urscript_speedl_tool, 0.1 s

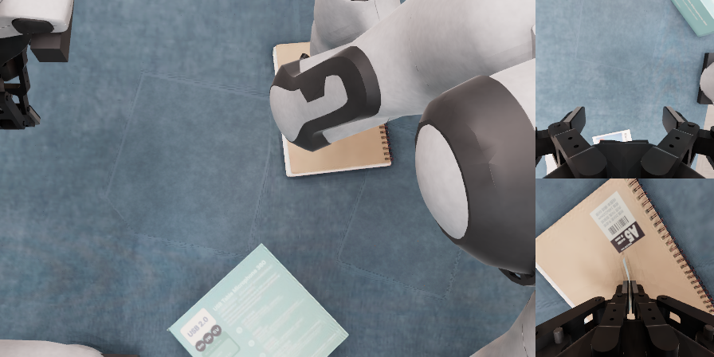R 98 982 419, 0 100 0, 89 0 -46, 3. L -249 702 322, 1 100 -1, -1 -1 -100, 85. Camera 1020, 0 96 29, 100 0 0

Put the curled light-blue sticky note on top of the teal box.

speedl(in_tool([0.000, 0.004, -0.061, 0.00, 0.00, 0.00]), a=5) # right
rq_move(255) # right
speedl(in_tool([0.000, 0.000, 0.000, 0.00, 0.00, 0.00]), a=5) # left
rq_move(0) # left
